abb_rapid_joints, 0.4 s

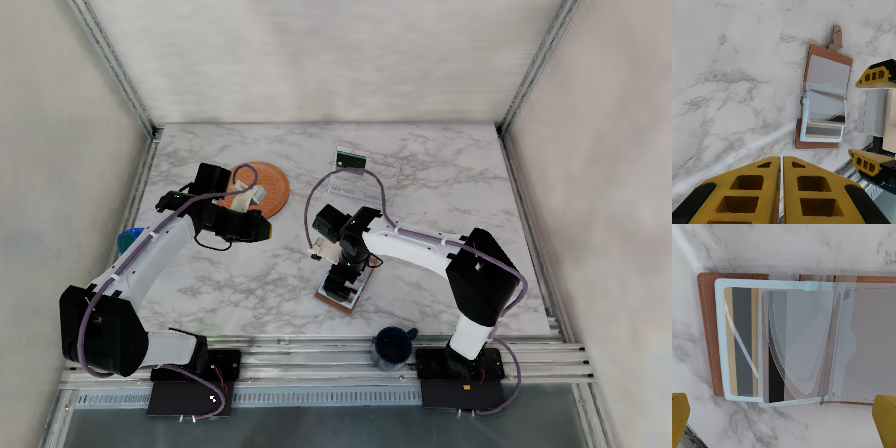R joints 52 100 71 -56 -4 -13, 195 -44 69, -1 10 -99, 89 -45 -5, 93. L joints -14 77 60 -50 32 -10, 262 139 165, 18 -61 -77, -27 -79 56, 0. Camera -173 -10 954, 51 -1 -86, -1 -100 1
T_ROB_R: MoveAbsJ [52.3,99.7,70.5,-56.3,-4.2,-12.8], vmax, fine, tool0;
T_ROB_R: g_MoveTo 92.7;
T_ROB_L: MoveAbsJ [-14.1,76.8,60.5,-50.2,32.0,-9.8], vmax, fine, tool0;
T_ROB_L: g_MoveTo 0.0;

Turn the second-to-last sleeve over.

T_ROB_R: MoveAbsJ [50.7,106.1,73.2,-57.4,-6.6,-13.7], vmax, fine, tool0;
T_ROB_R: g_MoveTo 93.0;
T_ROB_L: MoveAbsJ [-14.1,76.8,60.2,-50.2,31.8,-9.8], vmax, fine, tool0;
